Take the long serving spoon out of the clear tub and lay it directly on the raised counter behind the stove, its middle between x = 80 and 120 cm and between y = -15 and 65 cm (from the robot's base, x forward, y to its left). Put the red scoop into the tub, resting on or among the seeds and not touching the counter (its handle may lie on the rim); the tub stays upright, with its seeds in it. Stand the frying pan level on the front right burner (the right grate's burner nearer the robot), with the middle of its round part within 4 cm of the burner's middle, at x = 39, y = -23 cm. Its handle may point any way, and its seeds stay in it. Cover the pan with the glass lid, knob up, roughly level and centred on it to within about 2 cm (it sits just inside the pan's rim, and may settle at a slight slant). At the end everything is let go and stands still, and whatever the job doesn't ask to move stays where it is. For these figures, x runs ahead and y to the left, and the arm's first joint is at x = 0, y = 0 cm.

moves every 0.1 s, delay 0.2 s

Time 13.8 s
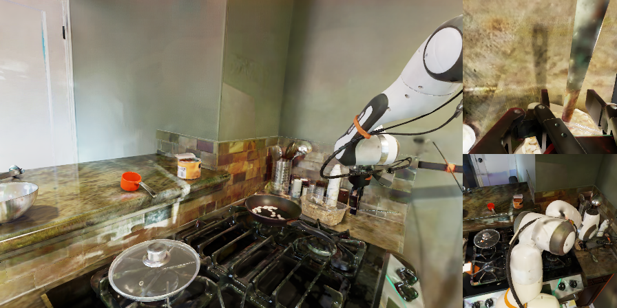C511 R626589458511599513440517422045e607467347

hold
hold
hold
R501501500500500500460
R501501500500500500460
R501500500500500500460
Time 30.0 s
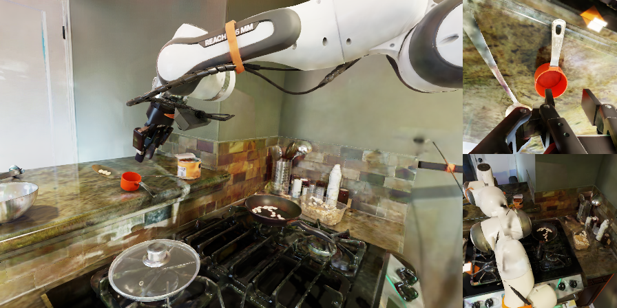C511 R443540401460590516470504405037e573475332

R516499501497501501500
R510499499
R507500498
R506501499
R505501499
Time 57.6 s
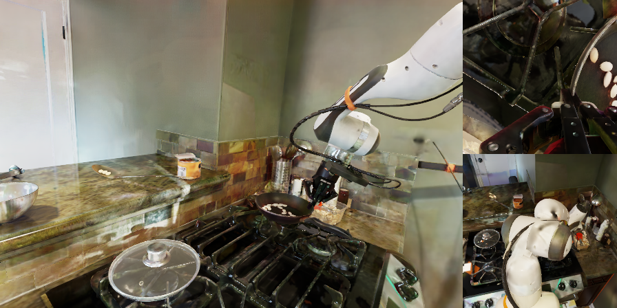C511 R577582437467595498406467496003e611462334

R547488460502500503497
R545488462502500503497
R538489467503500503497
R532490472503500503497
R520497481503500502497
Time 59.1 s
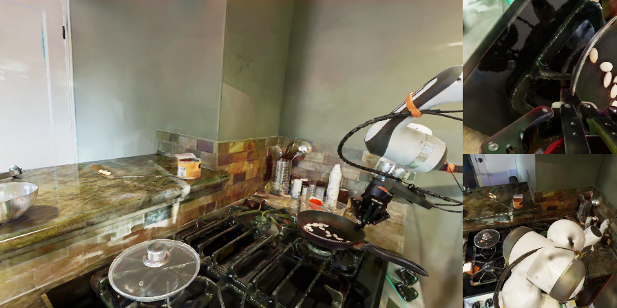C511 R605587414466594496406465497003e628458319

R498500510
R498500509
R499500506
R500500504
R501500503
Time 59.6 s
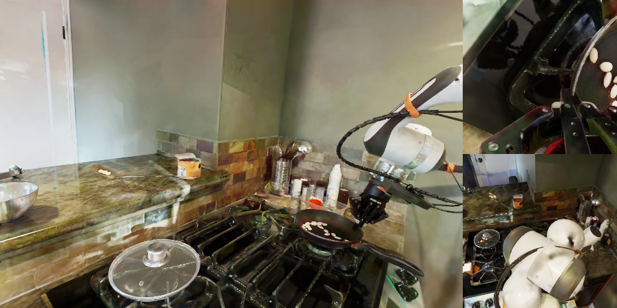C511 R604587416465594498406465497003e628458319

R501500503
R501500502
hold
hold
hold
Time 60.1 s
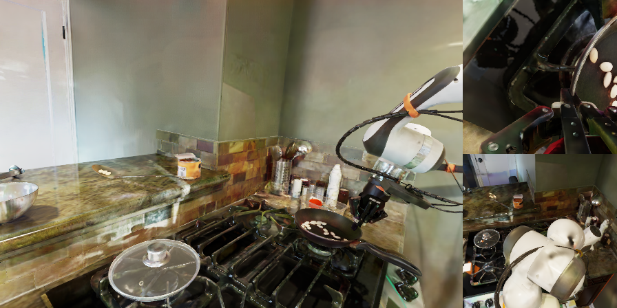C511 R604587416465594499406465497003e628458319

hold
hold
R500500499500500500532
R500500499500500500532
R500500499500500500530
R500501498499500500520
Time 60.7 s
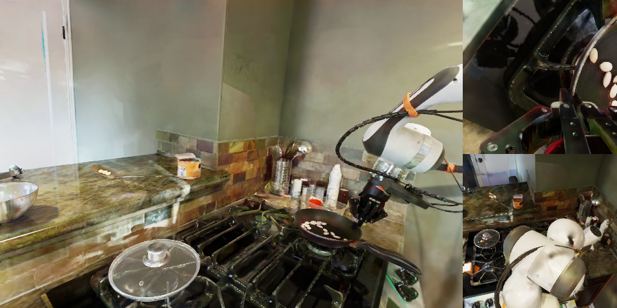C511 R604587417465594499406465497010e627458320

R500502498499500500511
R500502498
R500502498
R500501498
R500501498
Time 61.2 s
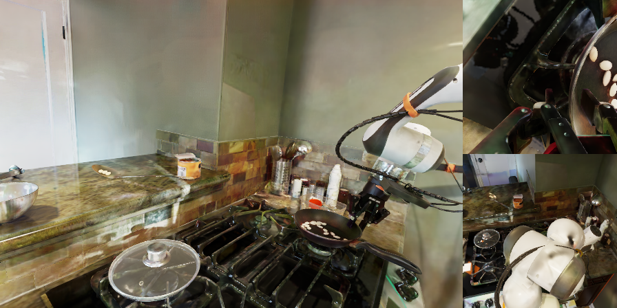C511 R604587417466594499406466497035e627458320

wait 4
R502492499
R505484500
R510467500
R515452500
R512442498501500499540
R506438495502500499540
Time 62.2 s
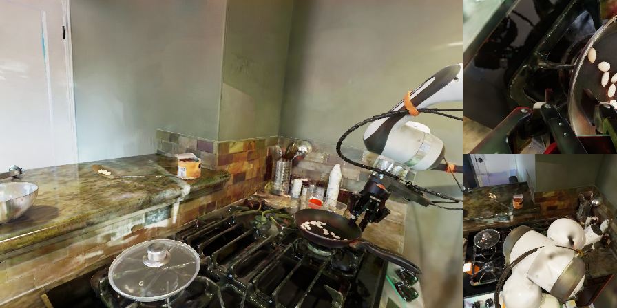C511 R606583417466594497406465496035e629458317

R488448488502499498538
R472460482502498496528
R451474475502495494519
R436484469502494493510
R425490464502493492500
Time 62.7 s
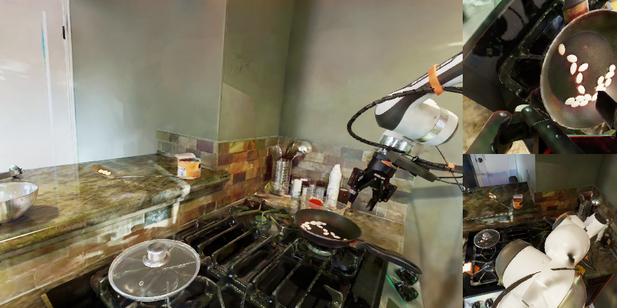C511 R602567415466594497406466492070e634458307

R420492462503492491500
R419492463504492491500
R419492466505492491500
R420492468506492492500
R420492470506492492500
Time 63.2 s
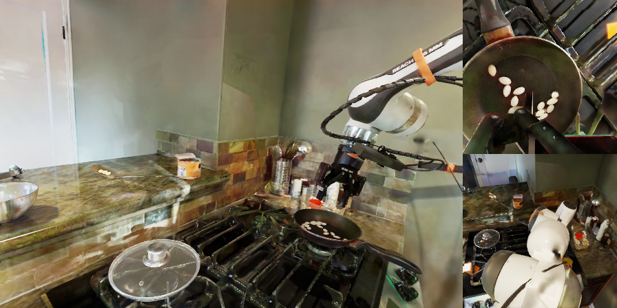C511 R572563403474596493406473480075e632458303

R419491473506492492500
R417492477506492491500
R415494479505492491500
R413495479504492491500
R412496479504492490500
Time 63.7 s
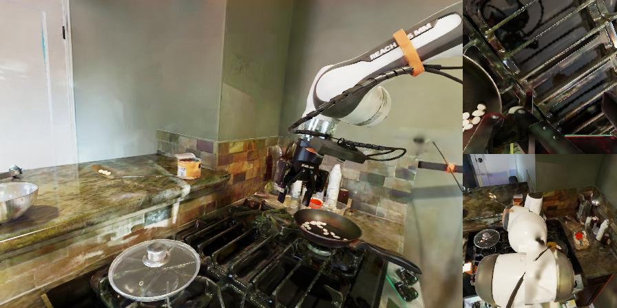C511 R538559387483598495408483465075e625457306

R412495479503492490500
R411495479503492490500
R410495479503492491500
R411497479503493491500
R412500480503495492500
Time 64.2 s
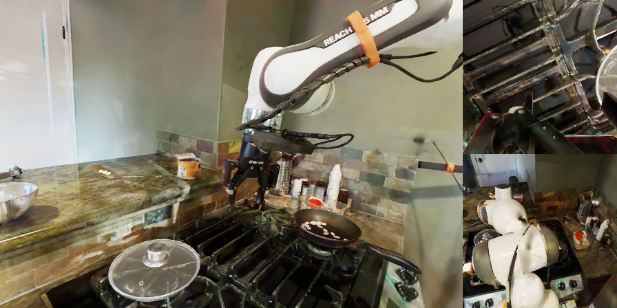C511 R509557376492600497412491454075e611458314

R417504481502497494500
R422507483502499495500
R433509487502500497500
R442509490502501497500
R456507494502502498500
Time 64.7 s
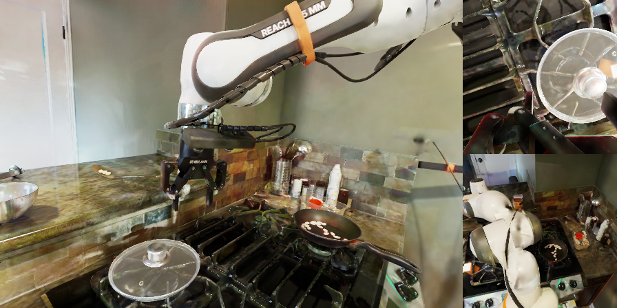C511 R480557365498600497415497447075e591464323

R466504497502502498500
R479501500502502499500
R488499502502502499500
R494498503503502499500
R497498502503502499500
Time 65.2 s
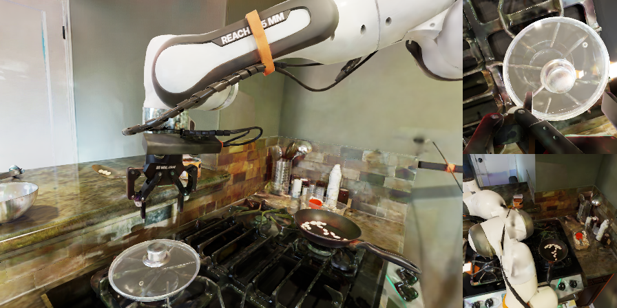C511 R467560362499600497415498447075e580470327

R497498502503502499500
R498499501502502499500
R498500500
hold
hold
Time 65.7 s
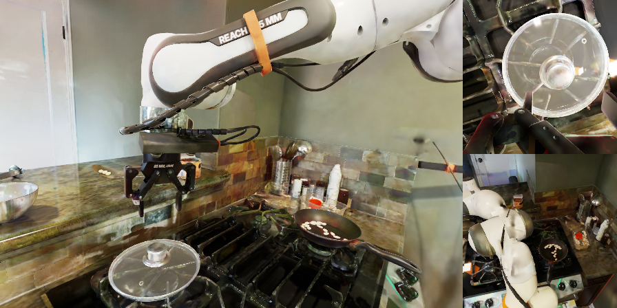C511 R466559363499600498415499448075e579470328

hold
hold
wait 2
R500511500500500500495
R499523501500500500495
R498535502500500500495
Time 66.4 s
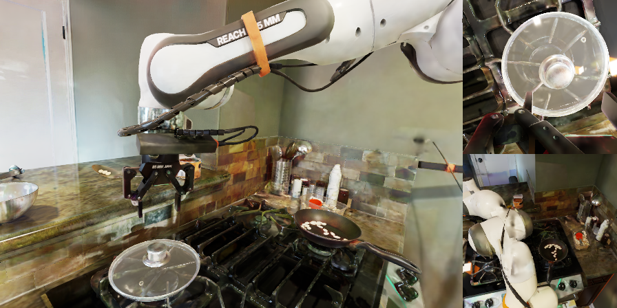C511 R466560363500600499414499448075e578471328

R497541502
R497541502
R498531502
R499524502
R500518502
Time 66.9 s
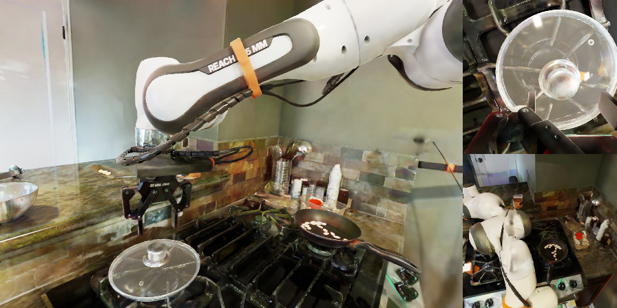C511 R465571363502600498415500448070e575473330

R501516502
R501514502
R501513502
R501512502
R502512502
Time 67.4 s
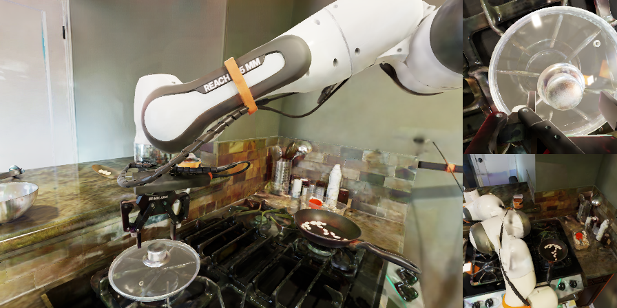C511 R464577363502600498415500448070e573475331

R502513502
R502511502
R502508502
R501505502
R501503502
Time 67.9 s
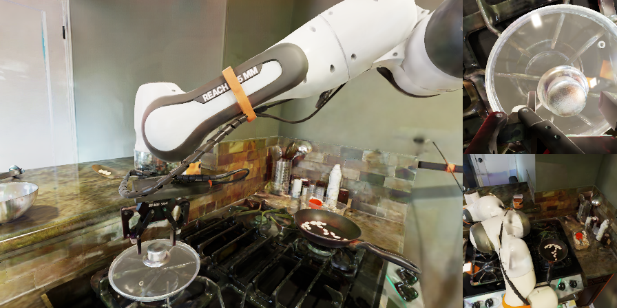C511 R464581363502600498415500448070e572476331

R501503502
R502502502
R503501501
R503499500
R503497499
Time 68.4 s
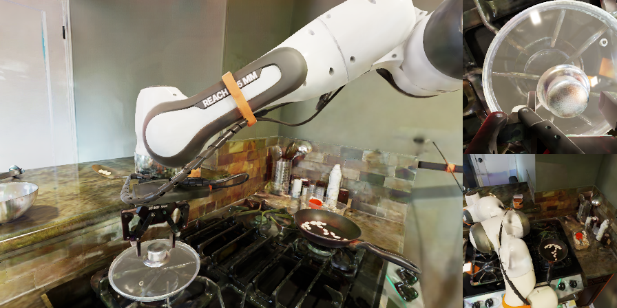C511 R464582364500600498414499448070e572476331

R503496499
R503496499
R502497500
hold
hold
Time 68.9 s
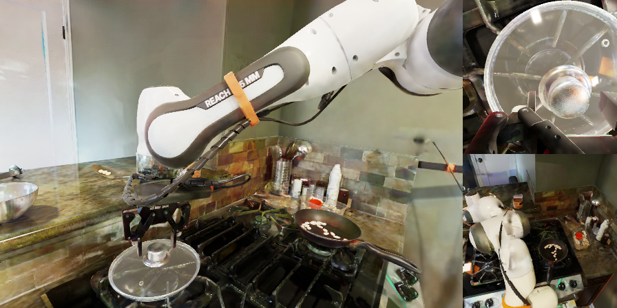C511 R464582363500600499414499448070e573475331

hold
hold
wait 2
R499501500500500500460
R499501500500500500460
R499501500500500500460
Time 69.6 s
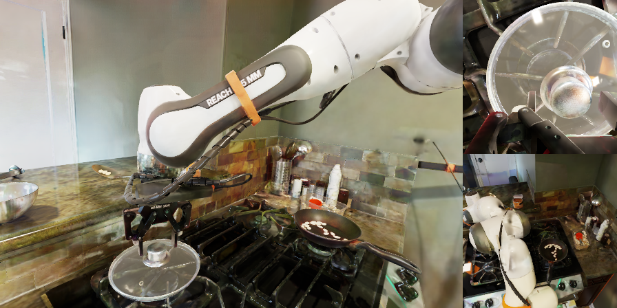C511 R465581364500600499414499448069e573475331

R499501500500500500460
R499501500500500500460
R499501500500500500460
R499501500500500500460
R499501500500500500460
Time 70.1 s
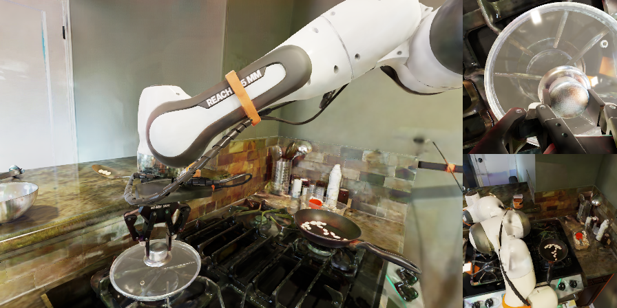C511 R465581363500600499414499448043e573475330

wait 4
R499492500
R499484500
R501467501
R503451502
R515441506
R527438511
R549450519
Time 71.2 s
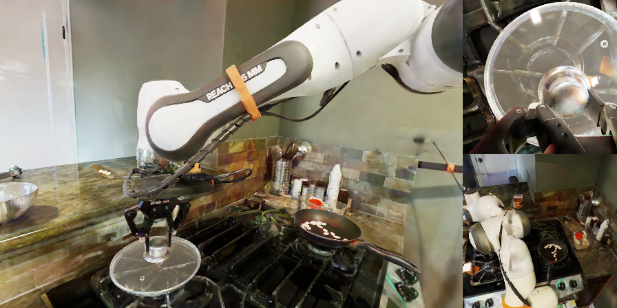C511 R465578364500600500414500448043e574474330

R567464525
R583478529498498500490
R592486530498498500490
R593488529498497501490
R591488527498497503490
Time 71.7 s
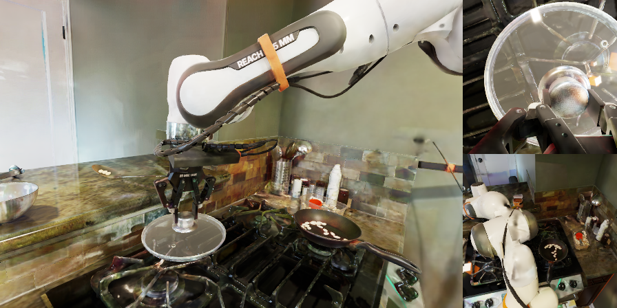C511 R481566374502600501413502450043e586467327

R589487526499497504490
R588487526499497504490
R587487526500497504490
R585487526500497505490
R583487527500497505490
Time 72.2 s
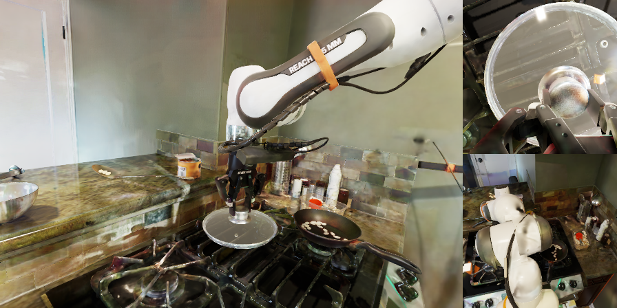C511 R514566388504600499413503450043e602460322

R582487527500497505490
R577487527501497504490
R572487526501497504490
R561487522502496504490
R552488520502496503490
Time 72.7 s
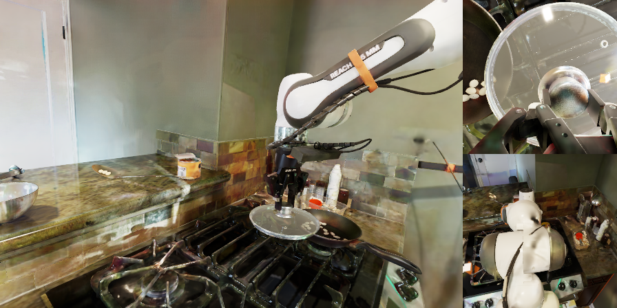C511 R545566400503600497413501451043e615457316

R537488515503496503490
R527488511503496502490
R514487507503496502490
R507487504503497502490
R503487503503497502490
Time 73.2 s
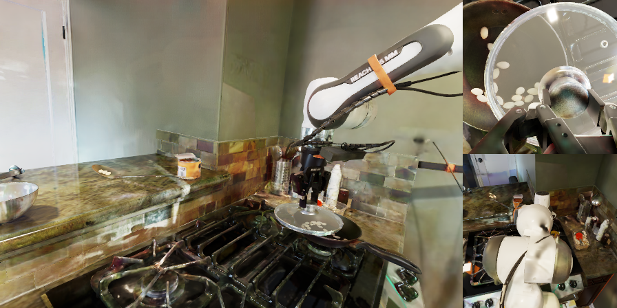C511 R561566406502600497413500451043e621457314

R503487503503497502490
R503487503503497502490
R503487503503497502490
R503488502502497502490
R502492501
R501496500
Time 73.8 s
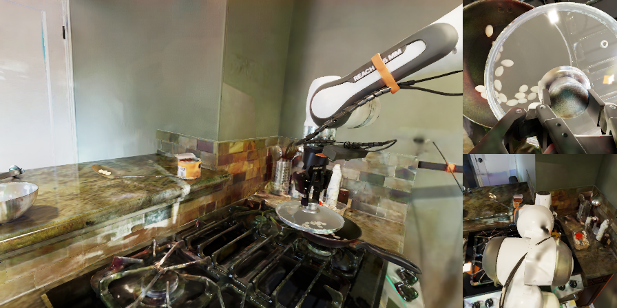C511 R562564407501600498414500449043e622457313

hold
R499502499
R498502499
R499502500
R499501501
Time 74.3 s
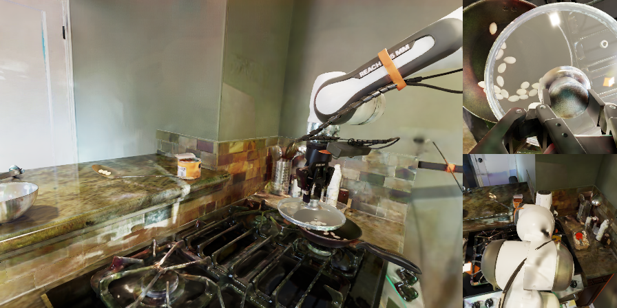C511 R563562407500600499415500448043e623457311

R499501502
R499501502
R499501501
R499501501
R499501501
R499501501
R499500501
R498499502
R498499502
R498499502
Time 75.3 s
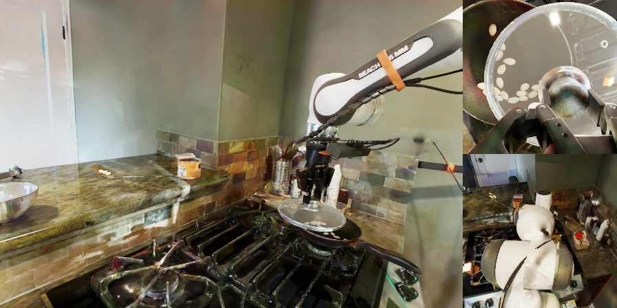C511 R563563407500600499415500448043e623457311

hold
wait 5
R511502504
R521505509
R534508516
R542510519
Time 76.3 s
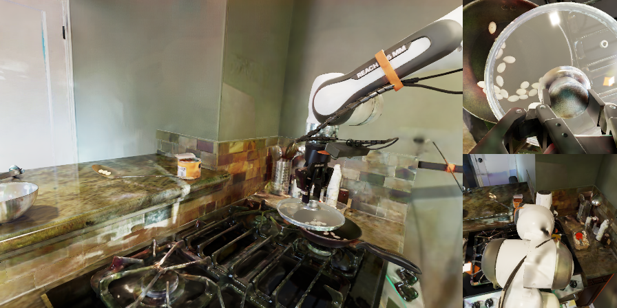C511 R563563408500600499414499448043e623457312

R540510519
R534514516
R526516513
R518515508502498499490
R511517504502498499490
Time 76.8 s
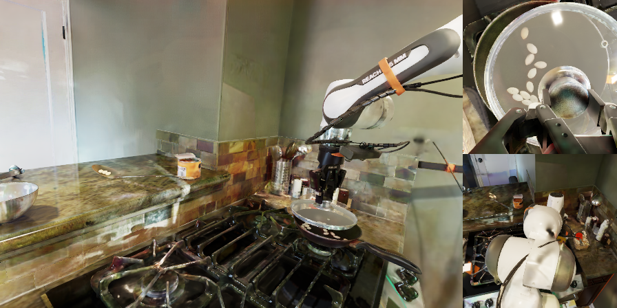C511 R576565414499600497414498450043e623457313

R507518502502498499490
R505518500502497499490
R504517500502497499490
R504513499502498500490
R504511499502498500490
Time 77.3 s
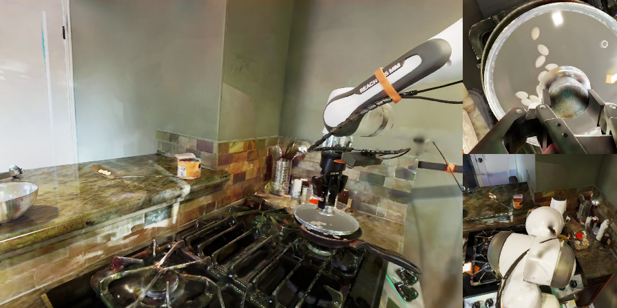C511 R579570416500600497414498450043e622457316

R504511499502498500490
R504511499502498500490
R504511499502498500490
R504509499
R503507499
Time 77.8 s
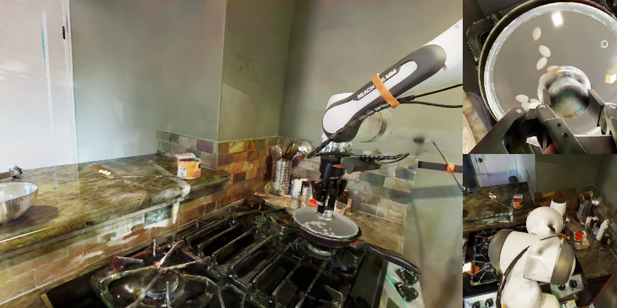C511 R579574416500600498414499450043e621457317

R503505498
R503504498
R503504498
R503504498
R503504498
R503503497
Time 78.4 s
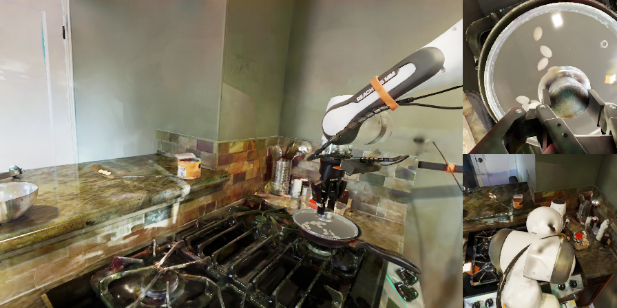C511 R579575417500600498414499449043e621457318

R503503496
R503503496
R503502496
R502502496
R501502497
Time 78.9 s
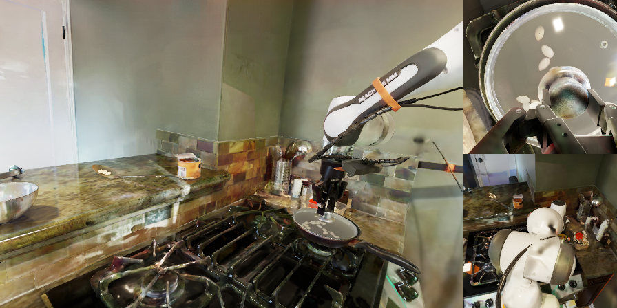C511 R579575417499600500414499448043e621457317

R500501498
R497497502
R497496503500501500532
R497496503500501500532
R497496503500501500532
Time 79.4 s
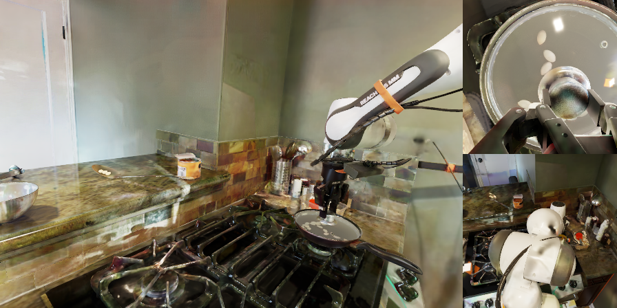C511 R580577415500600499415500448043e621457317

R498497502500501500525
R498498501500501500515
R499500499499501500506
hold
hold
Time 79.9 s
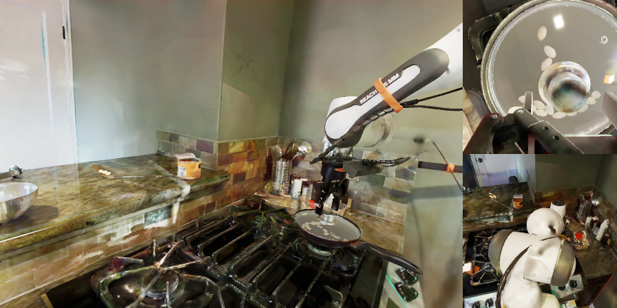C511 R580576416500600500415500448076e621457317

hold
hold
hold
hold
hold
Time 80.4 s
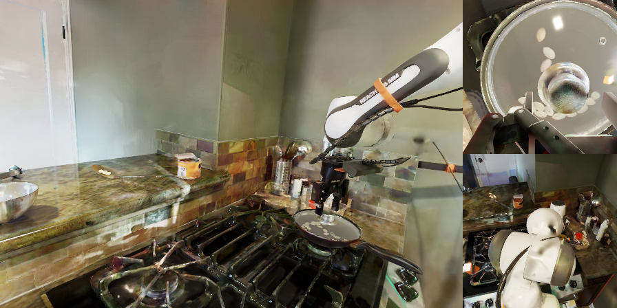C511 R580576416500600499414500448075e621457317

hold
R499494501
R499487501
R499472501
R499459500
R500447499
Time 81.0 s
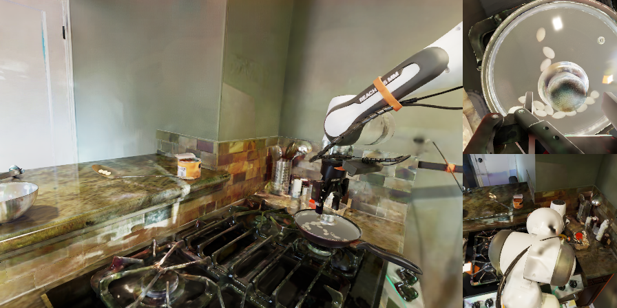C511 R580574416501600499414500448075e622457316

R500441498
R501445497
R501452497
R502465497
R502476498
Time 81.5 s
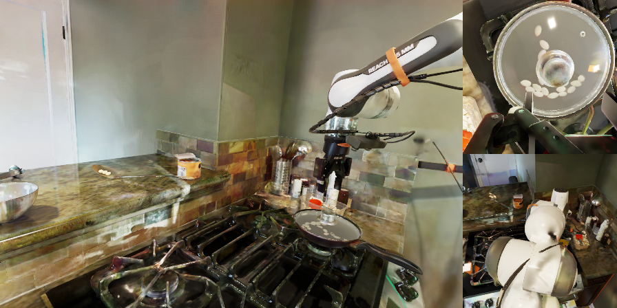C511 R579554416499600498414498449075e626457311

R502487499
R502494500
R502498500
R502500500
R502500500
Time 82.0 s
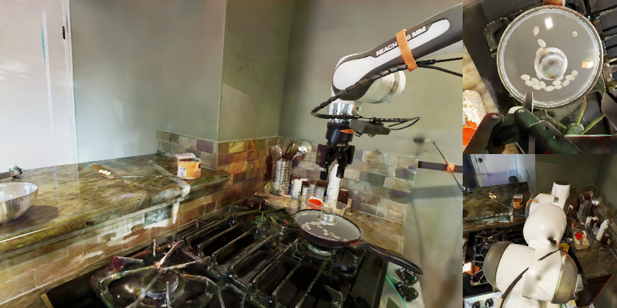C511 R579548416499600498414498449075e627457309

R502500500
R502500501
R503500501
R503500500
R502500500
hold
